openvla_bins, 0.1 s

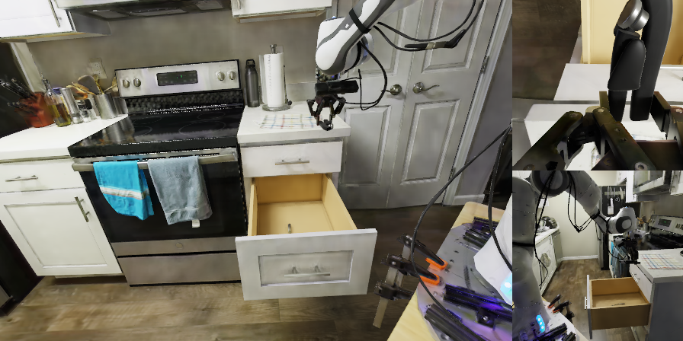R 263 -189 959, 8 79 60, -100 6 5, 44. Camera 326, -7 -89 -44

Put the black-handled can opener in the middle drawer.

123 143 129 128 128 128 12
